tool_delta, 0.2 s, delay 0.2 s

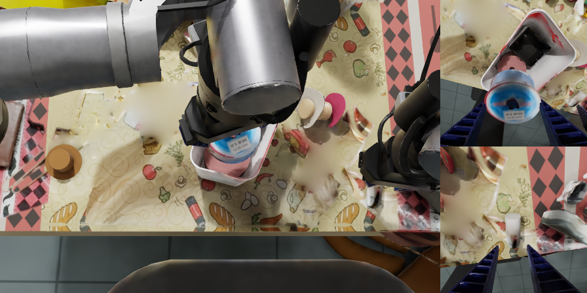R 287 799 127, 0 100 0, 99 0 -14, 41. L 44 683 178, 0 100 0, 94 0 34, 74. Camera 858, 4 97 23, 100 -4 0

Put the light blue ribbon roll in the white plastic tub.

R500501501500500500501 L498498535500500500459
